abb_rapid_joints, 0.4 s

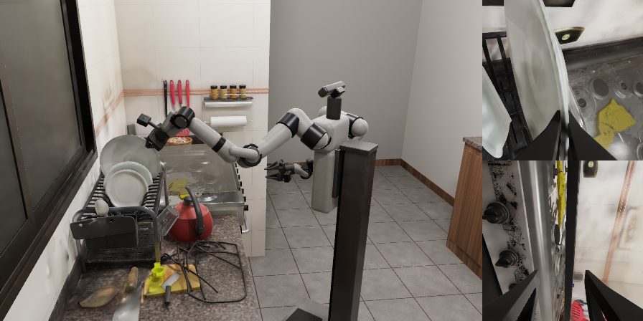R joints -6 69 -68 -138 -69 27 14, 370 -20 74, 76 63 -15, 10 11 99, 40. L joints -33 50 37 -81 64 82 2, 555 562 333, 81 4 -59, 31 -88 36, 4. Torso joints 693. Base. Camera -731 1658 870, 56 -75 -34, -80 -60 0
T_ROB_R: MoveAbsJ [-6.2,69.2,-68.1,-138.3,-69.0,26.5,13.9], vmax, fine, tool0;
T_ROB_R: g_MoveTo 40.0;
T_ROB_L: MoveAbsJ [-33.3,49.8,36.7,-80.8,63.7,82.2,1.8], vmax, fine, tool0;
T_ROB_L: g_MoveTo 4.5;
Set_torso [693.5];
Set_base [0.0,0.0,0.0];

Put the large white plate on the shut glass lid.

T_ROB_R: g_MoveTo 39.5;
T_ROB_L: MoveAbsJ [-47.3,53.3,27.1,-73.1,62.5,83.1,-0.2], vmax, fine, tool0;
T_ROB_L: g_MoveTo 0.0;
Set_base [0.1,0.1,0.0];
